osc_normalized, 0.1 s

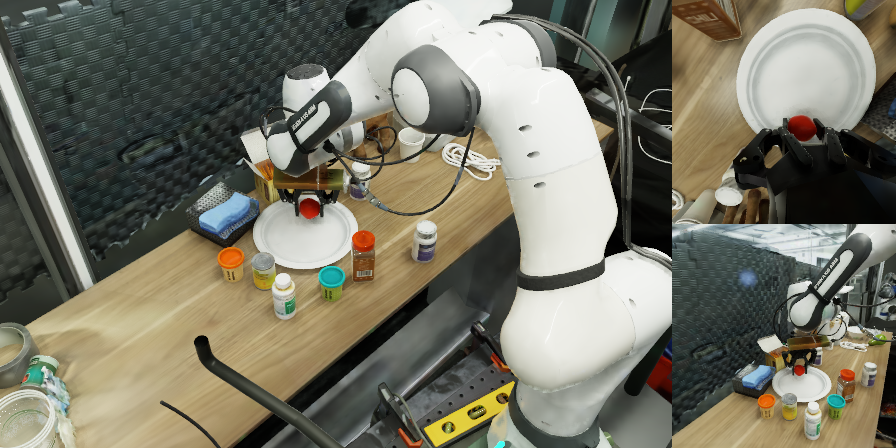R 644 -5 27, -1 1 -100, 61 79 0, 44. Camera -209 529 995, 58 -41 -71, -58 -82 0

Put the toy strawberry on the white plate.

[0.000, 0.001, -0.013, 0.000, 0.000, 0.000, 0.91]
